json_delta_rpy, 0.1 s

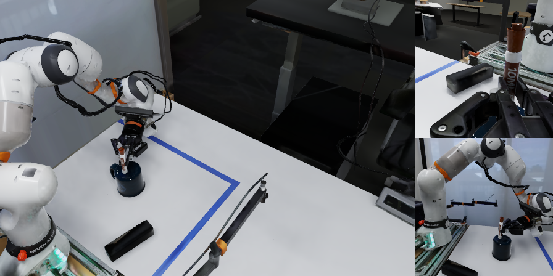R 352 -2 144, -87 -48 -15, -49 87 7, 17. Camera -149 -704 1045, 59 41 -70, 57 -82 0

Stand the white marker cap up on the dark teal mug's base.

{"arm": {"rotation": {"roll": 0.2, "pitch": 0.1, "yaw": 0.1}, "grip": 0.00}}
